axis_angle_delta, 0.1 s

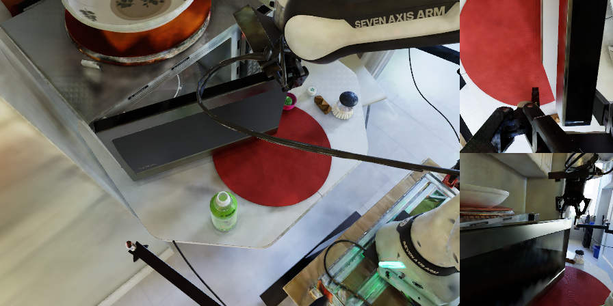R 470 16 291, 4 -4 -100, 94 -34 5, 56. Camera 191 410 826, 34 -29 -89, -64 -77 0

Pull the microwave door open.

position: -4.8 2.5 0.4; rotation: 0.31 0.21 -0.93 6.8
